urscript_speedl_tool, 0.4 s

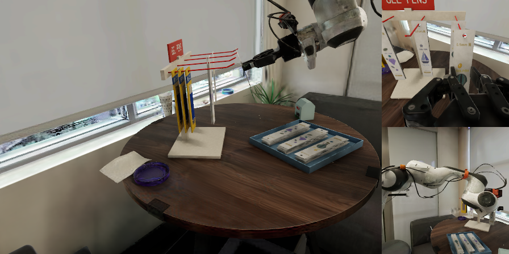R 171 164 858, -92 35 18, 19 0 98, 32. Camera 386, -4 39 92, 100 9 0

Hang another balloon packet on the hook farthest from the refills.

speedl(in_tool([-0.001, 0.001, 0.056, -0.01, 0.29, 0.01]), a=5)
rq_move(255)
